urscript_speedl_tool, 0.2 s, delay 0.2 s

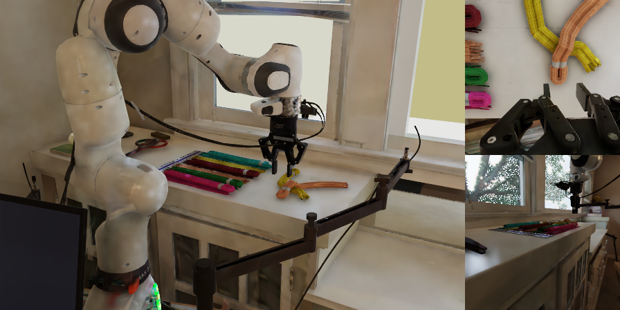R 141 434 1164, 1 100 1, 88 0 -48, 41. Camera 513, 0 32 95, 100 -1 0

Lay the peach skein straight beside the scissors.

speedl(in_tool([0.010, 0.000, 0.063, 0.00, 0.00, 0.00]), a=5)
rq_move(135)
